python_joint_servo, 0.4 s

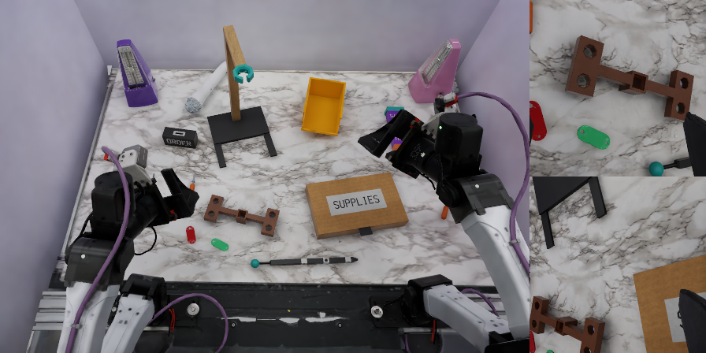R joints 11 54 56 -30 -10 38, 292 -195 259, 82 34 -46, -2 -79 -61, 84. L joints -7 28 44 -46 11 -26, 188 237 212, 81 -28 -51, -2 -89 45, 84. Camera -175 60 936, 50 -1 -87, 0 -100 1
right.servo_j([0.184, 0.937, 0.975, -0.515, -0.173, 0.661])
right.gripper.move(0.084)
left.servo_j([-0.126, 0.486, 0.770, -0.808, 0.184, -0.462])
left.gripper.move(0.084)

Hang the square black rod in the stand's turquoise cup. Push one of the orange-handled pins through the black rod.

right.servo_j([0.228, 0.948, 0.976, -0.555, -0.193, 0.568])
right.gripper.move(0.052)
left.servo_j([0.038, 0.537, 0.673, -0.693, 0.270, -0.302])
left.gripper.move(0.053)
